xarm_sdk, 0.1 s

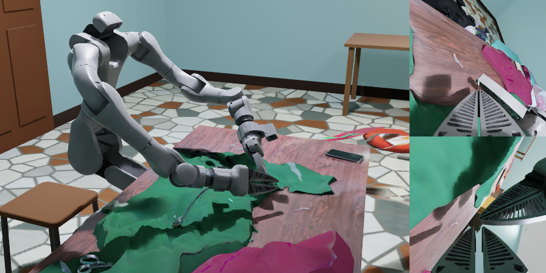R 718 -173 86, 76 61 -24, -17 53 83, 14. L 684 -149 85, 49 -68 -55, -16 -69 70, 0. Camera 1014 -1666 808, -32 88 -34, 94 34 0
right.set_servo_cartesian([717.8, -172.9, 85.8, 106.1, 30.4, 137.0])
right.set_gripper_position(97)
left.set_servo_cartesian([684.1, -149.5, 84.9, 128.0, -26.5, 16.7])
left.set_gripper_position(2)

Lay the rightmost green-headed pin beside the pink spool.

right.set_servo_cartesian([717.6, -172.9, 86.6, 106.1, 30.1, 137.0])
right.set_gripper_position(107)
left.set_servo_cartesian([684.1, -149.5, 84.9, 128.0, -26.4, 16.8])
left.set_gripper_position(3)
